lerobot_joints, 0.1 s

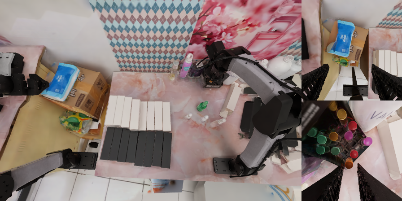R joints 16 123 106 -66 18 63, 440 -325 95, 20 -26 -95, -75 -66 2, 31. L joints 13 76 99 -84 6 10, 274 445 314, 49 1 -87, 1 -100 0, 94. Camera 67 -3 705, 36 3 -93, 3 -100 -2
{"right_j1.pos": 16.2, "right_j2.pos": 122.8, "right_j3.pos": 106.0, "right_j4.pos": -65.7, "right_j5.pos": 17.8, "right_j6.pos": 62.9, "right_grip.pos": 33, "left_j1.pos": 12.5, "left_j2.pos": 76.3, "left_j3.pos": 99.4, "left_j4.pos": -84.0, "left_j5.pos": 6.1, "left_j6.pos": 9.9, "left_grip.pos": 100}

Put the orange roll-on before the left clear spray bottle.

{"right_j1.pos": 16.1, "right_j2.pos": 122.6, "right_j3.pos": 102.1, "right_j4.pos": -60.6, "right_j5.pos": 18.0, "right_j6.pos": 62.7, "right_grip.pos": 32, "left_j1.pos": 12.5, "left_j2.pos": 76.3, "left_j3.pos": 99.4, "left_j4.pos": -84.0, "left_j5.pos": 6.1, "left_j6.pos": 9.9, "left_grip.pos": 100}
